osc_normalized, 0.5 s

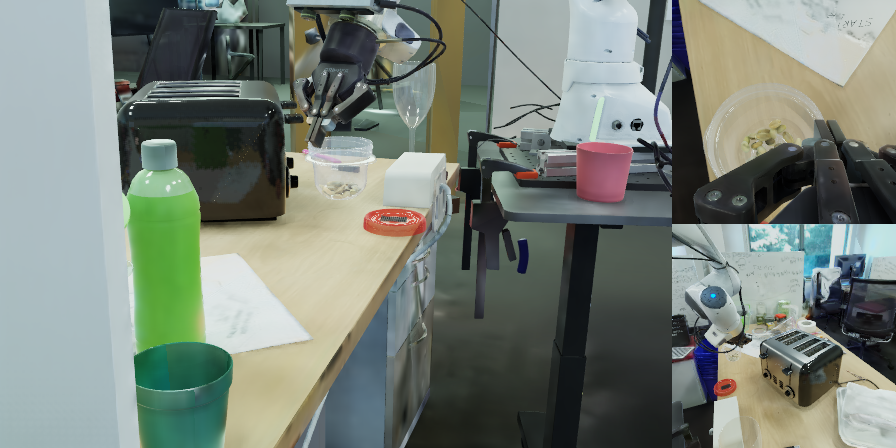R 463 379 148, 30 55 -78, 87 -49 -1, 4. Camera 355 1415 344, 7 -95 -29, -100 -8 0

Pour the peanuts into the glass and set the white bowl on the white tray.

[-0.236, -0.358, 0.180, -0.166, 0.084, 0.038, 0.99]
